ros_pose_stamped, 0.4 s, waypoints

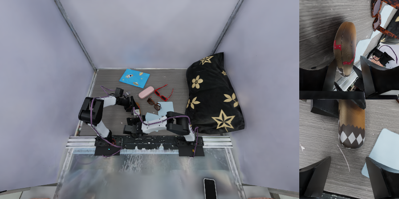R 144 96 38, 78 16 -60, 19 -98 -2, 83. L 258 114 40, 12 -71 -69, 15 -68 72, 55. Camera -179 -15 954, 50 1 -87, 0 -100 -1
right_pose: {position: {x: 0.1437, y: 0.0958, z: 0.0377}, orientation: {x: -0.892, y: -0.081, z: -0.442, w: 0.050}}
right_gripper: {position: 0.0834}
left_pose: {position: {x: 0.2582, y: 0.1143, z: 0.0401}, orientation: {x: 0.915, y: 0.094, z: 0.027, w: 0.391}}
left_gripper: {position: 0.0545}

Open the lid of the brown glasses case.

right_pose: {position: {x: 0.1470, y: 0.0950, z: 0.0472}, orientation: {x: -0.882, y: -0.075, z: -0.464, w: 0.040}}
right_gripper: {position: 0.0826}
left_pose: {position: {x: 0.2593, y: 0.1123, z: 0.0409}, orientation: {x: 0.912, y: 0.085, z: 0.037, w: 0.400}}
left_gripper: {position: 0.0556}
